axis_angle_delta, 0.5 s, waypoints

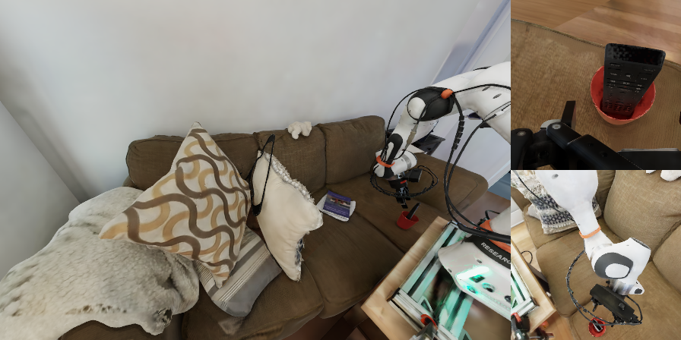R 233 -425 165, -66 -16 -74, -21 98 -2, 89. Camera 147 671 796, 69 -45 -57, -52 -85 5

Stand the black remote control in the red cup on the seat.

position: 4.9 1.2 4.4; rotation: 1.00 -0.01 0.05 0.6
